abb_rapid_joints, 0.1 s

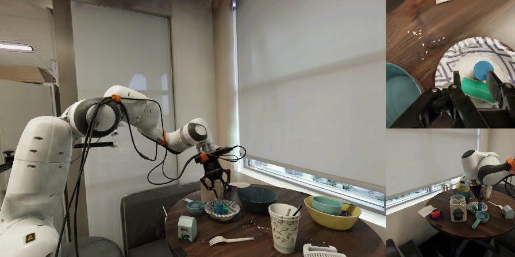R joints 20 14 -3 -101 -27 108 -33, 612 73 95, 7 -44 -90, -85 44 -28, 39. Camera 167 -568 416, 45 89 -5, 89 -45 -4
MoveAbsJ [20.0,13.6,-3.4,-100.6,-27.5,108.3,-32.7], vmax, fine, tool0;
g_MoveTo 38.7;

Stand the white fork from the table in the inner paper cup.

MoveAbsJ [16.9,10.2,-4.6,-102.8,-21.0,107.4,-27.0], vmax, fine, tool0;
g_MoveTo 27.5;
